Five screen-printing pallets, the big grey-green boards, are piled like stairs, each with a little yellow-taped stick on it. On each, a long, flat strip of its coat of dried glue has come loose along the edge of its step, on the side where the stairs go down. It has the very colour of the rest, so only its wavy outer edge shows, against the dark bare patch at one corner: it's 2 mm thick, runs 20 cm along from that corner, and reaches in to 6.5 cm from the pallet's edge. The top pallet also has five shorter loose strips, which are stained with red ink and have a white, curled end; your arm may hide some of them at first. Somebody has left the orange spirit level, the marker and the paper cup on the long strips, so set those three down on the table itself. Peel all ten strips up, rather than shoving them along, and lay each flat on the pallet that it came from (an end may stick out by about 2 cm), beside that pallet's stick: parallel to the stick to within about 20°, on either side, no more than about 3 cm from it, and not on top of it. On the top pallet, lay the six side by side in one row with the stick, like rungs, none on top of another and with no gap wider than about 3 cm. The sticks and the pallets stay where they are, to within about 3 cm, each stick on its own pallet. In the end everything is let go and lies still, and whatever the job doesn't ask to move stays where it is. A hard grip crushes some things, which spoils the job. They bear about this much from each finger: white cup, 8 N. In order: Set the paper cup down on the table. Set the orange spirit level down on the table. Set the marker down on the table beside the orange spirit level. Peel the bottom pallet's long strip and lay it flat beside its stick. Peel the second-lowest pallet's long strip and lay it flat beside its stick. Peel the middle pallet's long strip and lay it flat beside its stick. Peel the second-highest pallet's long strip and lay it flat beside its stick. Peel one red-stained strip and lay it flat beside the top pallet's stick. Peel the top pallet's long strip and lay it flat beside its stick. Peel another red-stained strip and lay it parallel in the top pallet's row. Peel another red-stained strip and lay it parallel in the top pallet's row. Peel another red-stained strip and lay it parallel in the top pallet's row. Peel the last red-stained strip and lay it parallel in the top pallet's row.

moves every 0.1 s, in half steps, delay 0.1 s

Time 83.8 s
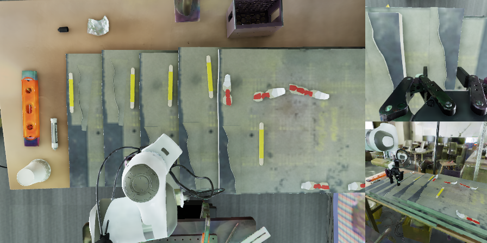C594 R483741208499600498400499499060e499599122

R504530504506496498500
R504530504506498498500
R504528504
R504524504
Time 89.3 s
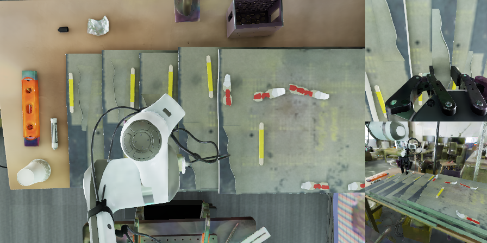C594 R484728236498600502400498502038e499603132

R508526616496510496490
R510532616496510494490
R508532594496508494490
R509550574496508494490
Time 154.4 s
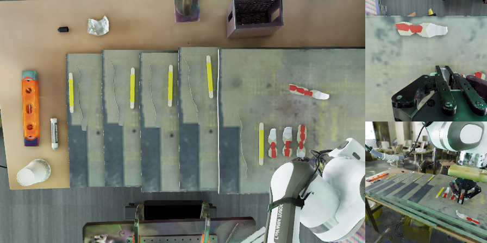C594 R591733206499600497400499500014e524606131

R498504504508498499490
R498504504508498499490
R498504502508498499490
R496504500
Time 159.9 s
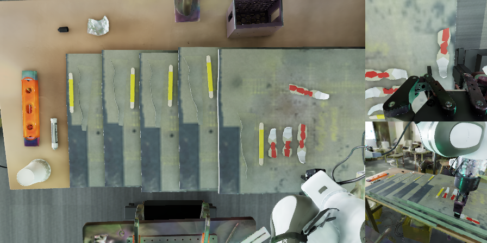C594 R592734188500600500493500400046e523601120

hold
R498498498500500500460
R500496498500500500460
R500498498500500500460
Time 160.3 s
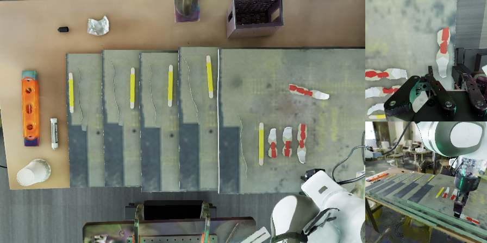C594 R592734188499600500493500400037e523601120

R500498498500500500468
R500498498500500500478
R500498498500500500486
R498460500500500500486
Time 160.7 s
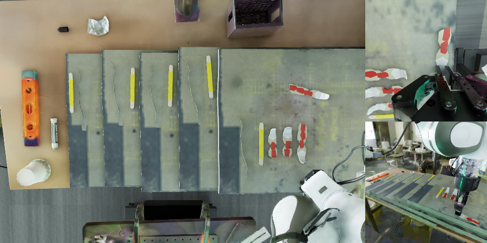C594 R592734188499600500493500400014e523601120

R498422500500500500486
R498378500
R496348500
R494382498
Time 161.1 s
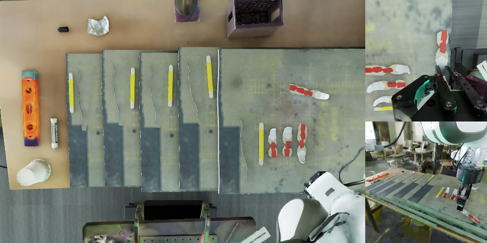C594 R593724188499600499494499400014e520599116

R492428499
R490474499
R492502501
R494510500
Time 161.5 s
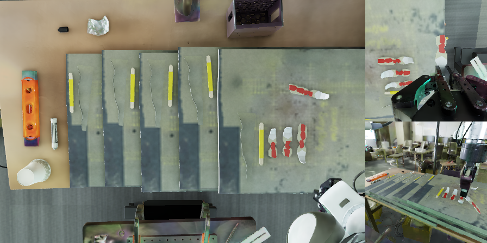C594 R593711188499600500494500400014e516597110

R494508502
R498506504
R500502504
R502500504
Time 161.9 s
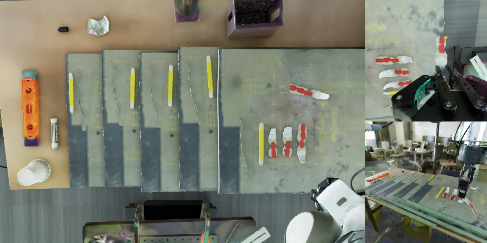C594 R592712187499600499493499400014e516597110

R504500502
R504500502
R504500502
R502500504
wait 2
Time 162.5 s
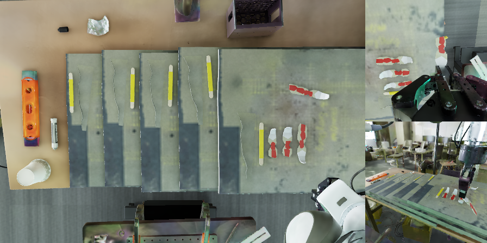C594 R592712188499600500493500400014e516597110

hold
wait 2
R505500510500516500490
R507500522500530500490
R512498533500542500490
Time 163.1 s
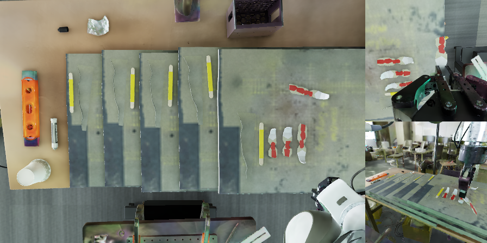C594 R592713188500600500487500401014e517597111

R515498541500548500490
R517498547500552500490
R519498549500554502490
R519498551500554502490
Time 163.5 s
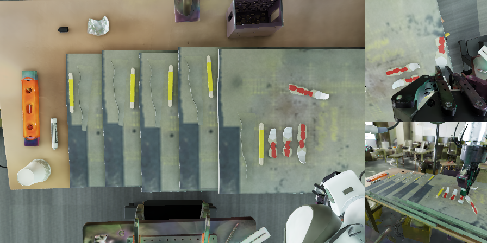C594 R593712192501600500467500406014e518598113

R517498551500554504490
R515498551500554504490
R513498551500556506490
R511496549500556506490
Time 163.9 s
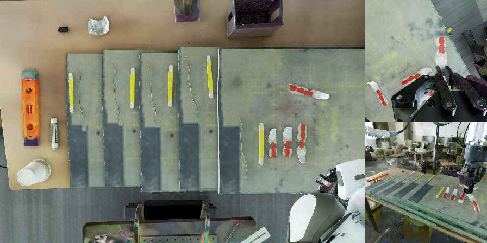C594 R596713198502600501443502418014e520599117

R511496547498556506490
R511496545498554506490
R511496545499554508490
R509498545499554508490
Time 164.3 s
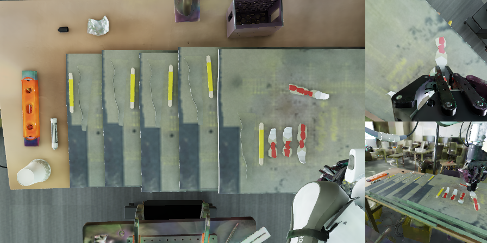C594 R598713204503600501423503436014e522601121

R509498545499554508490
R509502545498554506490
R507506544498556506490
R507512542499556508490
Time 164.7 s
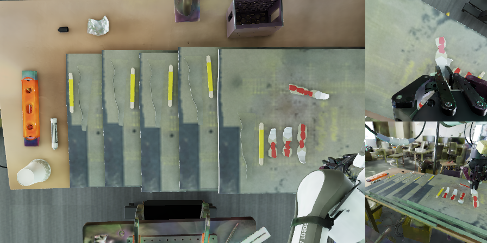C594 R600713210503600501409503459014e523603126

R505514542499556508490
R505520540499554508490
R503522538499554508490
R501542544498538506490
